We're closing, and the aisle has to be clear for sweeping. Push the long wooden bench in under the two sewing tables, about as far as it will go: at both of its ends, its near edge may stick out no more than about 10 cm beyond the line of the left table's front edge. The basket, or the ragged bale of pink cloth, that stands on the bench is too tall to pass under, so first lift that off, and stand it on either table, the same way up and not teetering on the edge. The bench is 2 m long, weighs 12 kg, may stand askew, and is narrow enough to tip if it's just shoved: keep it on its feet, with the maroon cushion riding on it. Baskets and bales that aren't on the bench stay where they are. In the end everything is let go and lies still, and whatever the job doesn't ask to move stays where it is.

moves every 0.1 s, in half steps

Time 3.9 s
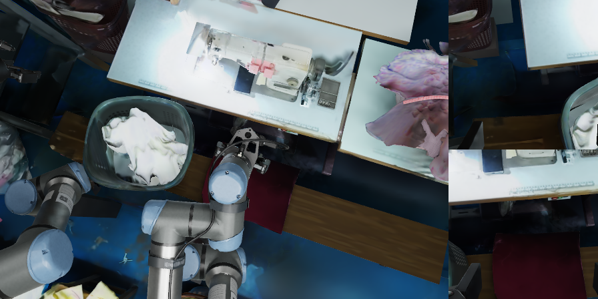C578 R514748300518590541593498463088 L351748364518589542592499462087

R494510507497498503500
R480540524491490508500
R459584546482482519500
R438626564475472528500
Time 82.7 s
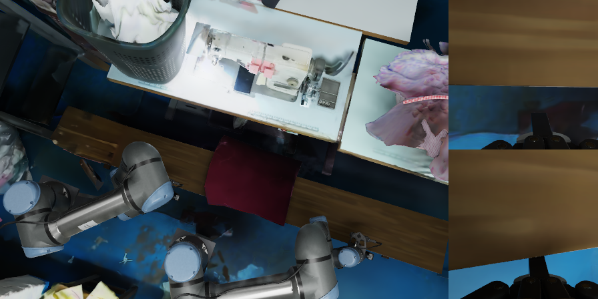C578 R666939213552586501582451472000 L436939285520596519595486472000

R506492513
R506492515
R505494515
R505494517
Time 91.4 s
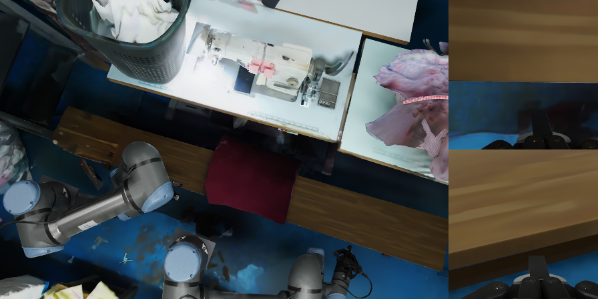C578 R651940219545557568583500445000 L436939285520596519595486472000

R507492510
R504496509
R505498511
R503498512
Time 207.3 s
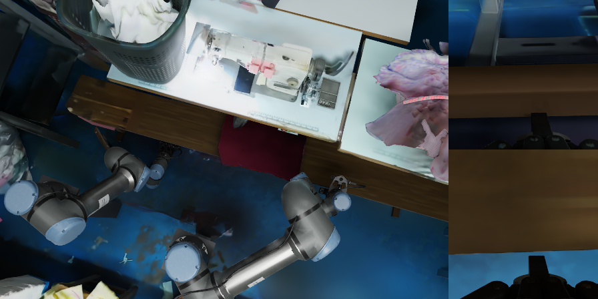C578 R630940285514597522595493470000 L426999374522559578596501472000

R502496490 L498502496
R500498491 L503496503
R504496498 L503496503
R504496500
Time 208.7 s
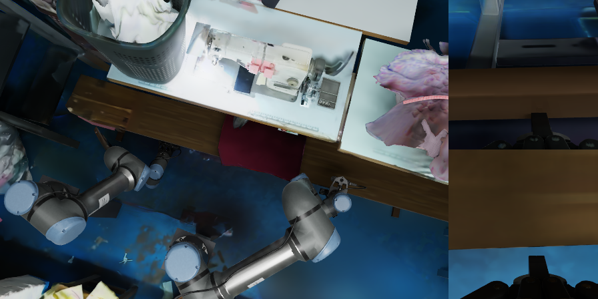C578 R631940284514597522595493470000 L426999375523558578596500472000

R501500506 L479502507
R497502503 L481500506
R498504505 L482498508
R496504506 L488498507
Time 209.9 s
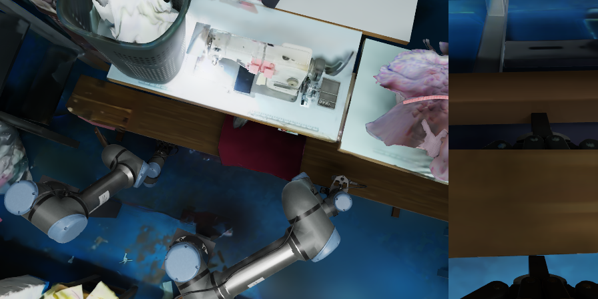C578 R631939286514596523595493470000 L422999377523558578596500472000

R498500510 L501496506
R498498512 L501496506
R498496512 L501494508
R499496513 L501494508
R500496515 L502494510
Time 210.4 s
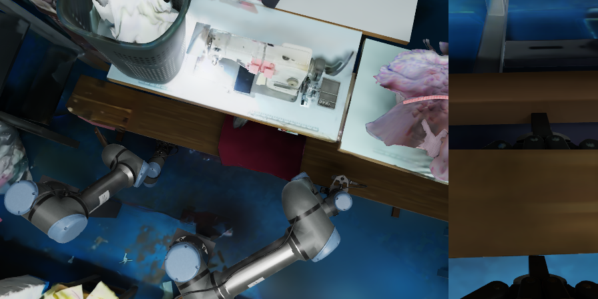C578 R631939286514597522595493470000 L422999377523558578596500472000

R500496515 L502494510
R500494515 L503492512
R501494517 L503492512
R502494519 L504492514
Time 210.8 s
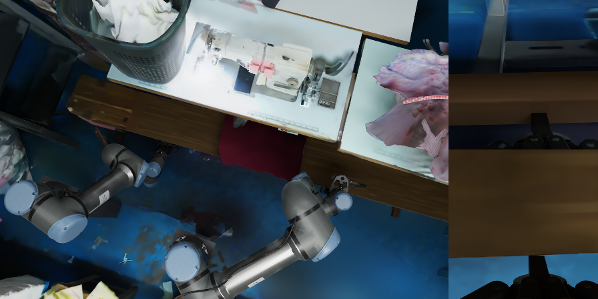C578 R631939286514597522595494470000 L423999378523559578596500472000

R502496519 L504494514
R502496521 L504494514
R502496519 L504494514
R500500500500500500500 L500500500
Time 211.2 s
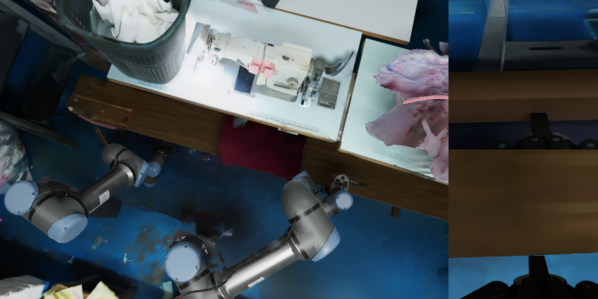C578 R632939287514597522595494470000 L423999378523558578596500472000

L500500500
R498500490 L495502493
R498500490 L495502493
R499500492
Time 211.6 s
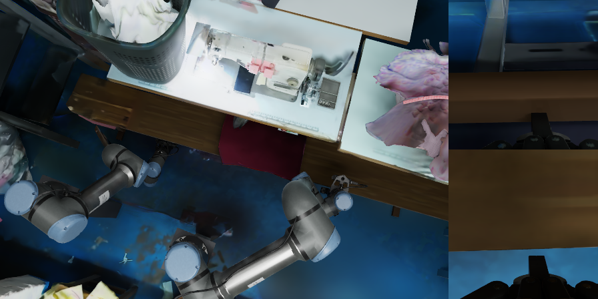C578 R632939286514597522595493470000 L423999378523558578596500472000

hold
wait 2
R497504503 L502506499
R497508508 L506510499
R498508510 L507510501
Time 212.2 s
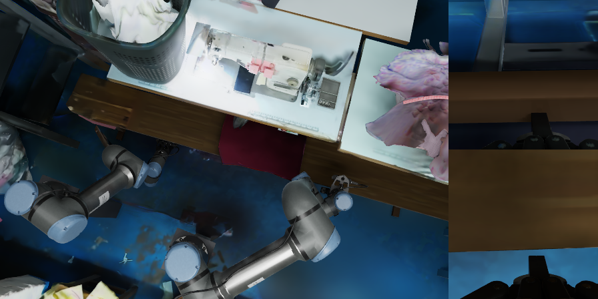C578 R632939286514597522595493469000 L424999378523558578596500472000

R498508510 L503506501
R498504510 L499502503
R498502510 L499500503
R496500511 L502498504
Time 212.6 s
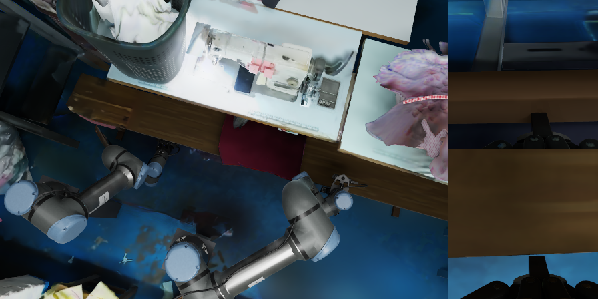C578 R632939287514597522595493469000 L424999378523558578596500472000

R496498511 L502496506
R501498522 L507496517
R505498533 L509494526
R508498544 L512492538
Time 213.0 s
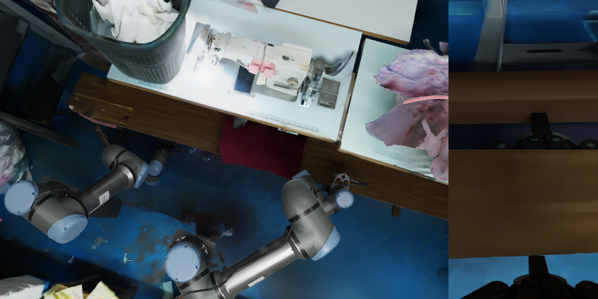C578 R633939288513597521595494469000 L425999380523558578596500472000

R509498546 L510490537
R506498545 L510490539
R500500500500500500500 L500500500500500500500
R500500500 L500500500
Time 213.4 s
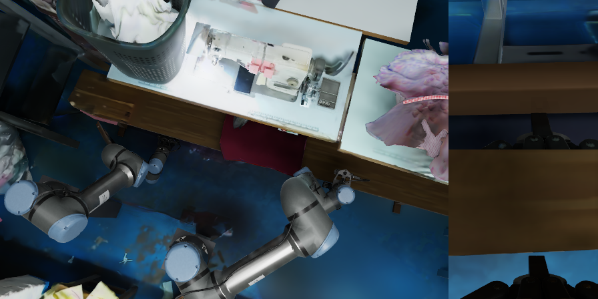C578 R635939292514597521595493469000 L425999382523559578596500472000

R492500477 L495500483
R497500488 L497496488
R499500492 L499500494
hold
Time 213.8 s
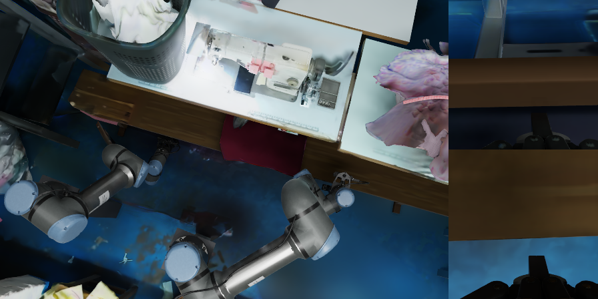C578 R634939289514597521595494469000 L425999380523559578596500472000

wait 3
R498502512502498499500 L503502512
R496506521 L506502524504500498500
R496508526503498497500 L507502525
R493510520 L501502513
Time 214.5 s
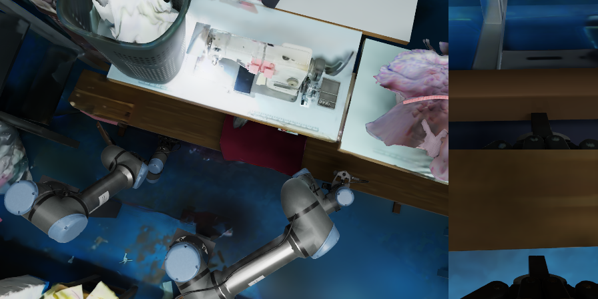C578 R634939291515596523595493469000 L426999384523557579596500472000

R495506513 L500502504
R495504509 L500502504
R496502511 L501500506
R498500510 L501498506
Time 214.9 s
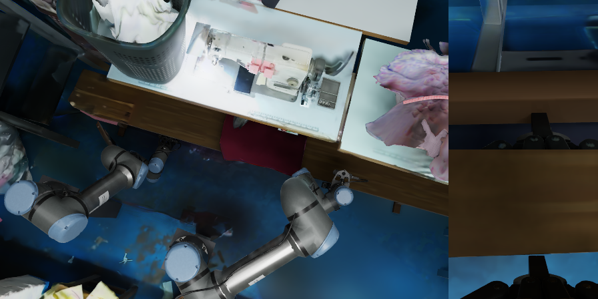C578 R634939292515596523595493469000 L426999384523557579596500472000

R498498512 L500496504
R500498520 L504494514
R504498529 L507494521
R505496537 L508492529
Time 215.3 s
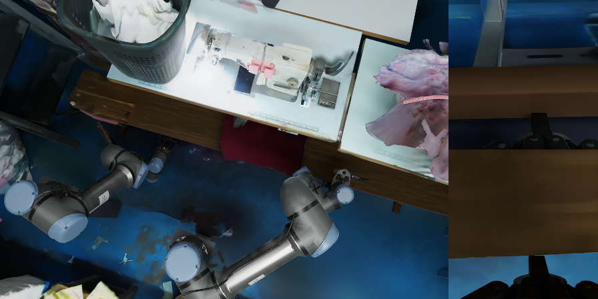C578 R634939293514596522595493469000 L426999384523558578596500472000

R500500500500500500500 L500500500
R500500500 L500500500
L494502481
R496504500 L497502497
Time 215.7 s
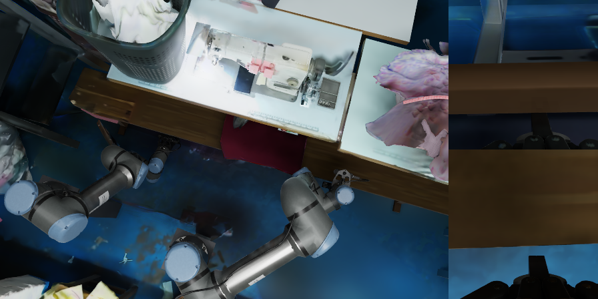C578 R634939292515596522595493469000 L426999384523557579596500472000

R496504502
R496504502
R496506506 L501500508498500501500
R495510513501498502500 L503500516
R496508515 L503500518
R497506514 L504500514
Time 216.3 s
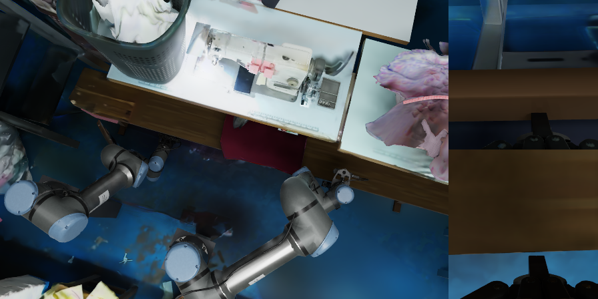C578 R634940294514596523595493469000 L426999386523558578596500472000

R500500509 L502500506
R500498509 L502500504
R499496507 L502496504
R500494511 L503494507
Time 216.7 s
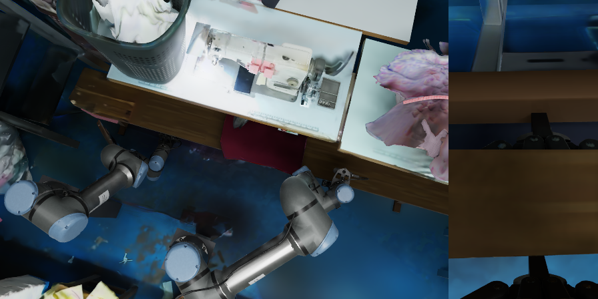C578 R634940294514596523595494470000 L426999386523558578596500472000

R505494517 L506494513
R506494524 L506494519
R509494531 L508492525
R500500500500500500500 L500500500500500500500
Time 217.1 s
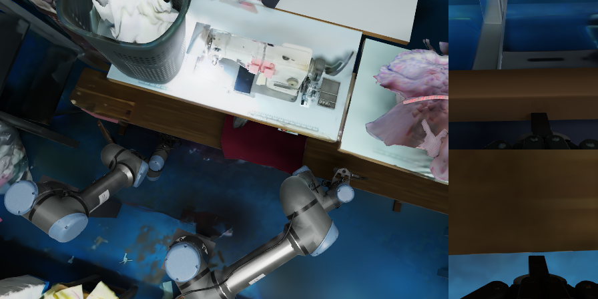C578 R635940295513597522595494469000 L427999387523558578596500472000

R500500500 L500500500
R486504478 L494502487
R498498486 L502498506
R502496490 L502498504
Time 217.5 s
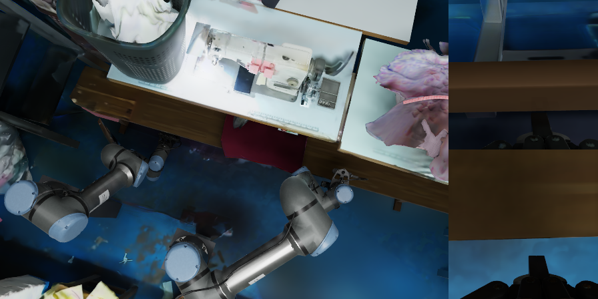C578 R633941293513597522595494469001 L426999386523559578596500472000

R504496498 L502498504
R502498499
hold
R506494508502498499500 L503498507502500499500
R510492518 L506498513
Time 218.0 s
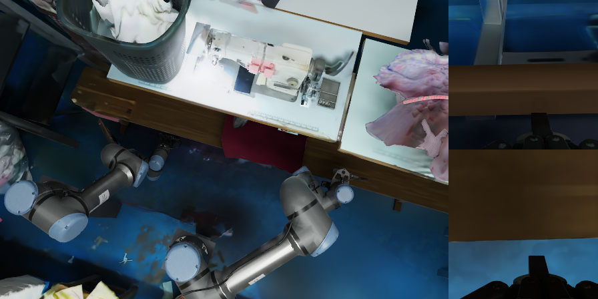C578 R633940293513597522595494469001 L426999387523559578596500472000

R510492518501498497500 L506500513
R504496514 L499504503
R498500512 L497504499
R499498513 L498504501
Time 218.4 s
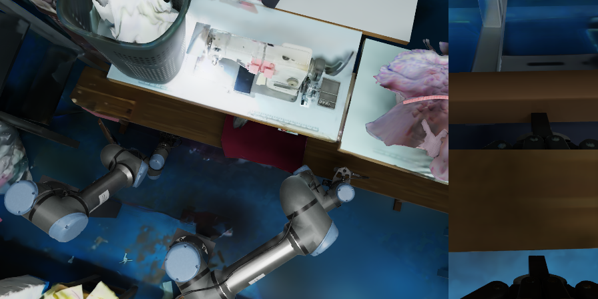C578 R635939295514596523595493470001 L427999389523558578596500472000

R500498511
R498498512 L501500502
R498496512 L502498504
R501496517 L502496510
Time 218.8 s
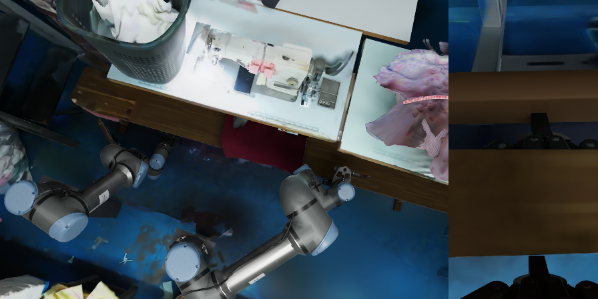C578 R635939296514596522595493470001 L427999389523558578596500471000

R502496521 L505496515
R500500500 L500500500
R500500500500500500500 L500500500
R494502487 L490504478
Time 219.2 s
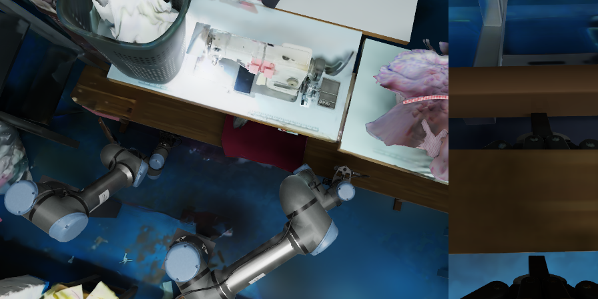C578 R635939296514597522595493470000 L427999389523558578596500472000

R500500489 L497502488
R499500492 L497504488
L500504496
L498504496
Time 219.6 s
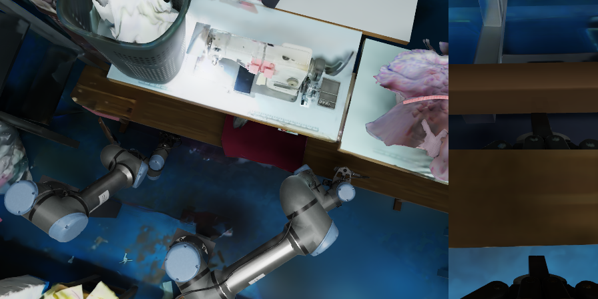C578 R635939295514597522595493470000 L427999388523558578596500472000

L498504494
L498502494
L498502496
hold
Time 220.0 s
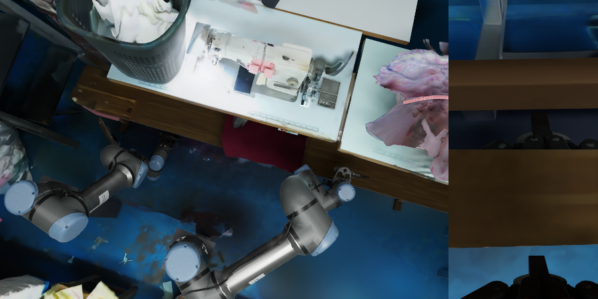C578 R635939295514597522595493470000 L426999387523558578596500472000

hold
hold
hold
R499504507 L503500507
R498508512502498499500 L505498515
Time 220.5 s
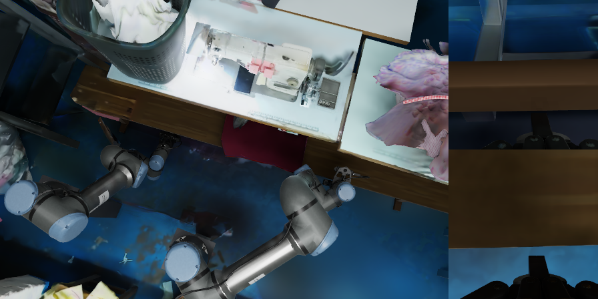C578 R635939295514597522595493469000 L427999388523558578596500472000

R497508512 L505498515
R494508511 L502498510
R494504511 L503498507
R495502513 L501500506
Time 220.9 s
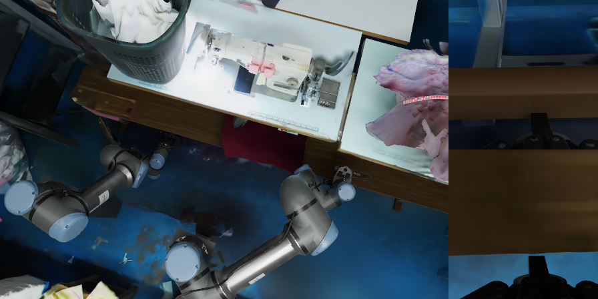C578 R636939296515596523595493470000 L427999389523558578596500472000

R494502511 L501498508
R497500512 L502496506
R497498514 L502494506
R498498520 L504494509
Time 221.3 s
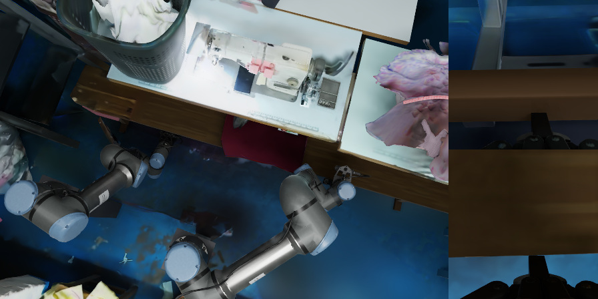C578 R636939297514597522595493470000 L427999390523558578596500472000

R500498524 L506492515
R501498528 L507494517
R500498530 L505494515
R499498529 L505494515
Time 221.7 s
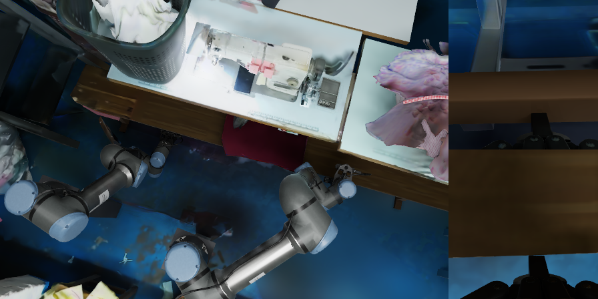C578 R637939299514597522595493470000 L428999391523559578596500471000

R499500527 L505494515
R500500500500500500500 L500500500
R500500500 L500500500500500500500
R492500486
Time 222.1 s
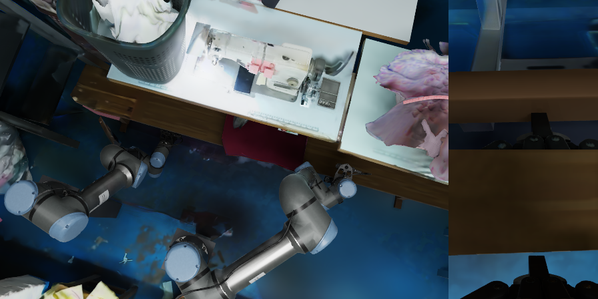C578 R637939299514597522595493469000 L428999390523559578596500471000

R495500489 L495504493
R497500493 L504494505
L504494505
L502496506
L502496506
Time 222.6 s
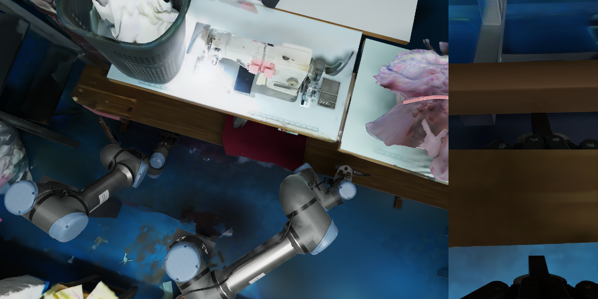C578 R637939297514597522595493469000 L427999390523559577596500471000

L502496504
hold
hold
hold
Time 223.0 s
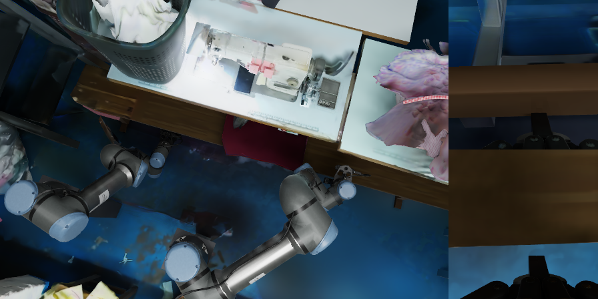C578 R637939297514597522595493469000 L427999390523559577596500471000

hold
R498504505 L502500504
R497506512 L502498506502500499500
R496508515502498499500 L501498506504500498500
R494508516 L499502503
R495506513 L498504501
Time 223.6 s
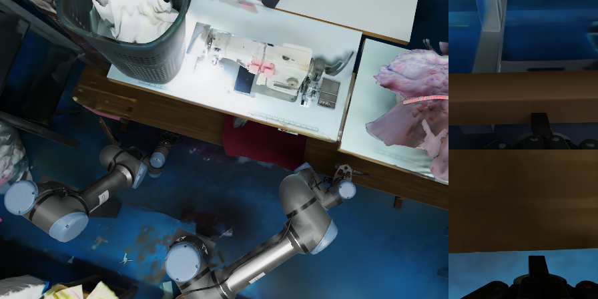C578 R637939299515596523595493470000 L428999391523557578596500471000

R497502512 L499502503
R497502512 L500500504
R497500512 L502498504
R499500513 L502494506
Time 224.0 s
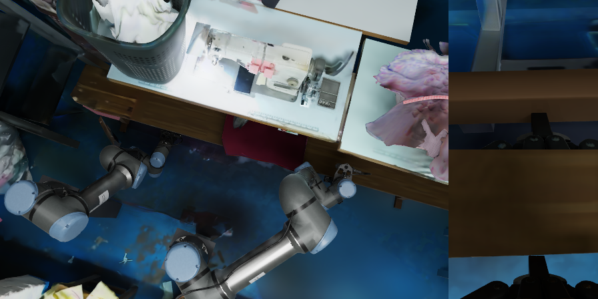C578 R637939299514596523595493470000 L428999391523558578596500471000

R498500516 L504494509
R500498520 L505494511
R499498522 L506494513
R499500522 L502496510
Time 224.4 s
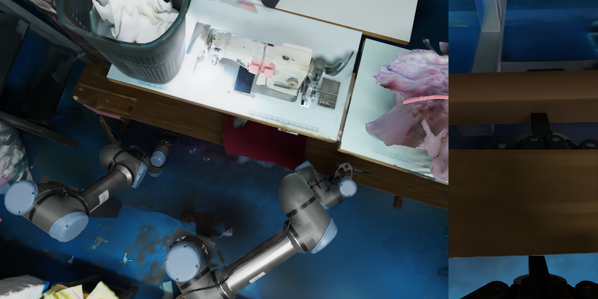C578 R637939300514596522595493469000 L429999393523558578596500471000

R499500522 L502496510
R499500522 L502496510
R498500520 L501496508
R498500520 L501498508
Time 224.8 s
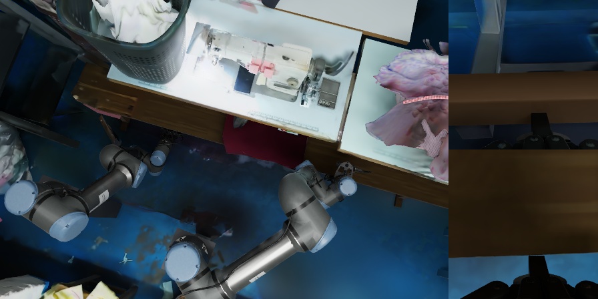C578 R638939301514596522595493469000 L429999394523558578596500471000

R498500520 L501498508
R498500520 L501496508
R500500500500500500500 L500500500
R500500500 L500500500
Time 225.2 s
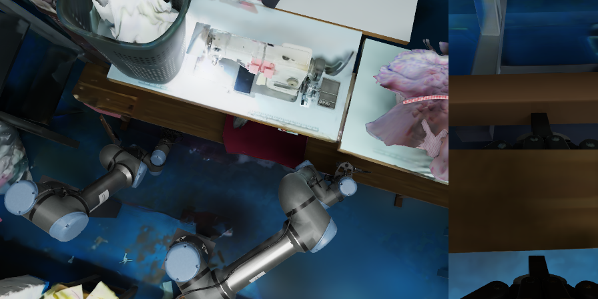C578 R638939301514596522595493469000 L429999394523557578596500471000

R503500503 L498502494
R497504499
R497504499
R497504499 L498502496
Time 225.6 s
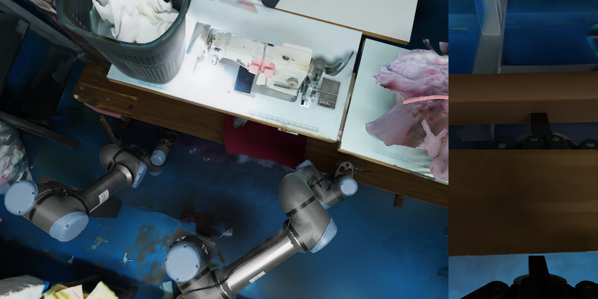C578 R638938302514596522595493469000 L429999394523557578596500471000

R497504499 L498502496
L498502496
hold
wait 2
L497498488
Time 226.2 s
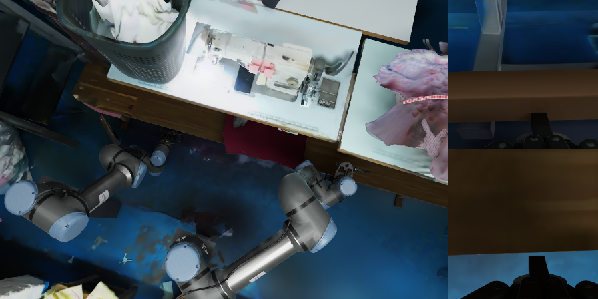C578 R638939301514596522595493469000 L429999393523557578596500471000

L492494477
L491492469
L493490473
L495494478
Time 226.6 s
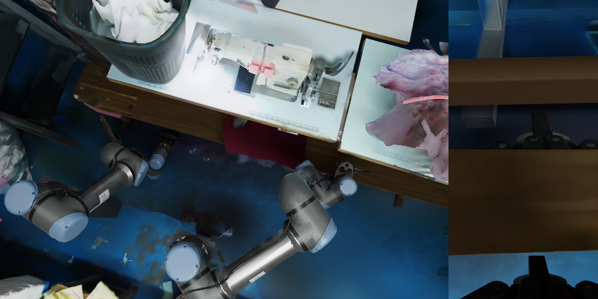C578 R638939301514596522595493469000 L427999388523558578596500471000

L493494479500500500530
L492492477500500500530
L492492471500500500528
L492490471500500500516
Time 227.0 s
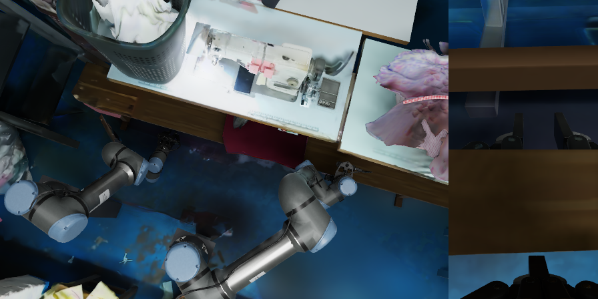C578 R638939301514596522595493469000 L425999383523558578596500471028

L493492473
L493490473
L493492473
L495494478
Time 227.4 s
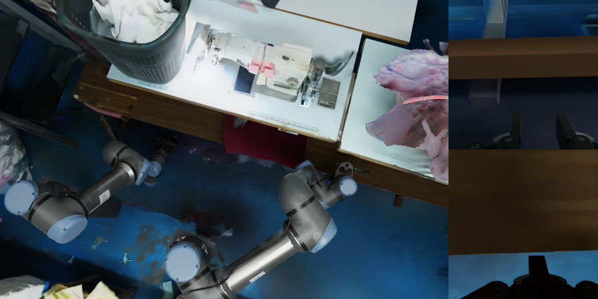C578 R638939301514596522595493469000 L424999378523558578596500471030

L493494479500500500530
L494492476500500500530
L492492471500500500529
L493492473500500500516
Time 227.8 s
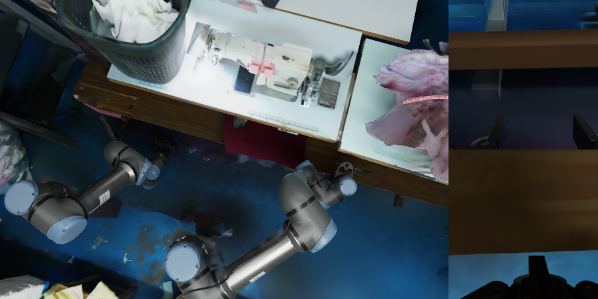C578 R638939301514596522595493469000 L422999373523558578596500471058

L492492471
L492490471
L492492471
L492492477
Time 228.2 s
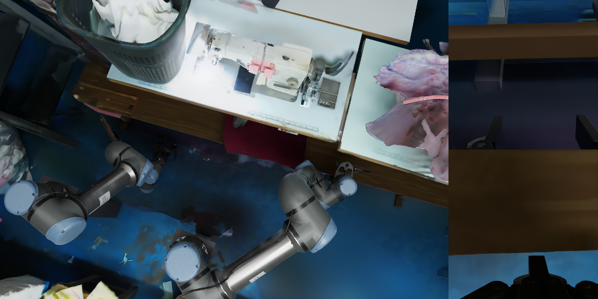C578 R638939301514596522595493469000 L420999368523558578596500471060

L494494476500500500527
L494492476500500500527
L493492475500500500526
L493492479500500500513
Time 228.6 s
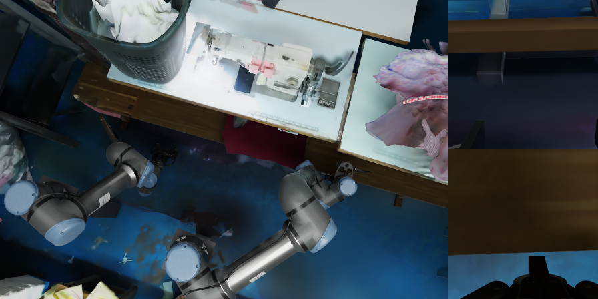C578 R638939301514596522595493469000 L419999363523558578596500471086

L494494481
L495494483
L497494482
L498496486
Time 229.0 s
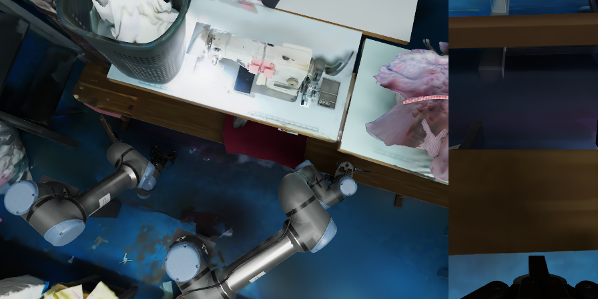C578 R638939301514596522595493469000 L418998360523558578596500471087

L497496488
L496496491
L495496489
L498496490
